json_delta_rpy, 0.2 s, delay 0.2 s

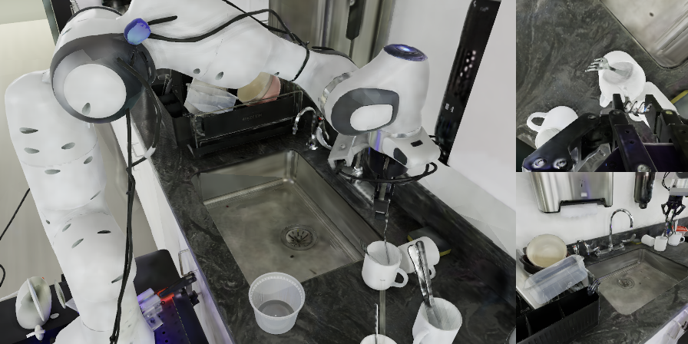R 560 -116 222, 7 -1 -100, 73 68 5, 23. Camera 34 -601 809, 36 72 -59, 90 -44 1

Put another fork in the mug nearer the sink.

{"arm": {"position": {"x": -0.2, "y": 0.7, "z": 3.3}, "rotation": {"roll": 0.0, "pitch": -0.2, "yaw": 0.1}, "grip": 0.00}}
